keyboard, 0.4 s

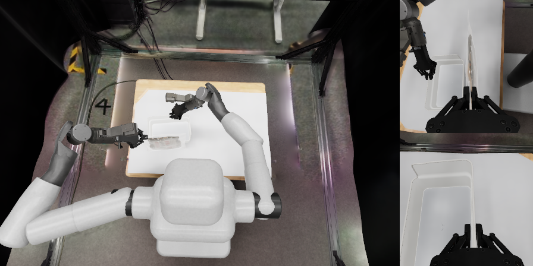R -138 1219 497, -70 71 -12, -9 8 99, 9. L -208 954 292, 72 67 18, 11 14 -98, 2. Camera 1309, 1 95 31, 100 -1 0

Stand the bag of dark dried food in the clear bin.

R> d5 r6 w1 z27 L> x2
